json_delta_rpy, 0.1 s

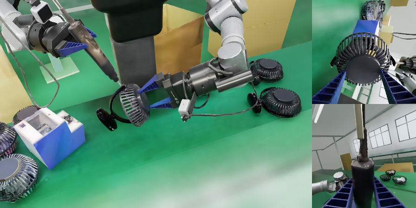R 341 -205 404, 77 56 29, 63 -74 -23, 37. L 365 -83 178, -24 -90 -37, -3 -37 93, 74. Camera 933 -214 700, -70 20 -68, 33 94 -6

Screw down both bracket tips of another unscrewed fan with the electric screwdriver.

{"right": {"position": {"x": 0.8, "y": -0.3, "z": 1.6}, "grip": 0.00}, "left": {"position": {"x": -0.2, "y": 0.6, "z": -0.6}, "rotation": {"roll": 1.4, "pitch": 4.9, "yaw": 2.0}, "grip": 0.31}}
